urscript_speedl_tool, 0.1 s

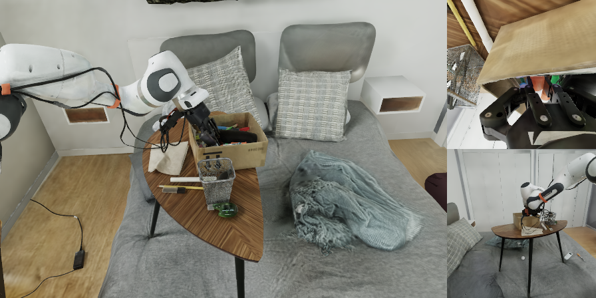R -12 583 832, 52 83 -20, 15 14 98, 26. Camera 652, 0 58 82, 100 0 0

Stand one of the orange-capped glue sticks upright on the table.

speedl(in_tool([-0.057, -0.025, -0.115, -0.02, 0.06, 0.05]), a=5)
rq_move(211)
